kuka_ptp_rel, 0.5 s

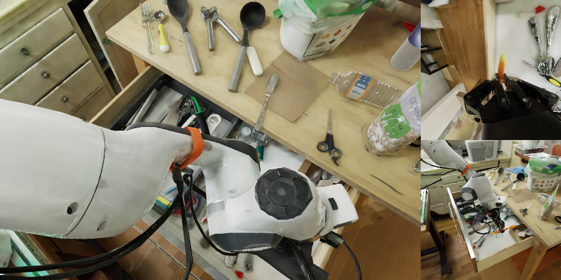R joints -40 45 -5 -93 1 162 -52, 556 -563 199, 27 -33 -91, -8 93 -36, 14. Camera 333 -448 850, 34 30 -89, 65 -76 0

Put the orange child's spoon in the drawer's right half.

PTP_REL {A1 -1.40, A2 9.66, A3 1.14, A4 5.47, A5 -0.36, A6 4.35, A7 -0.43}
GRIP(0.0)
